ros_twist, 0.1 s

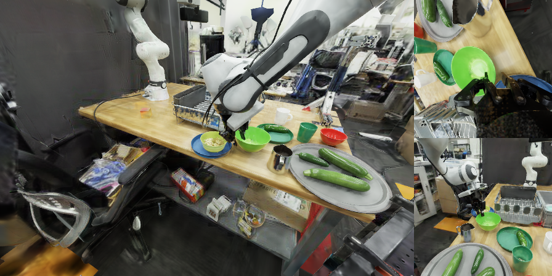R 635 146 63, -7 -39 -92, -7 92 -39, 41. Camera 197 529 436, 75 -39 -54, -45 -89 2

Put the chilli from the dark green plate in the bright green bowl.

twist: {linear: {x: 0.000, y: 0.014, z: 0.041}, angular: {x: 0.00, y: 0.00, z: 0.00}}
gripper: {position: 0.040}
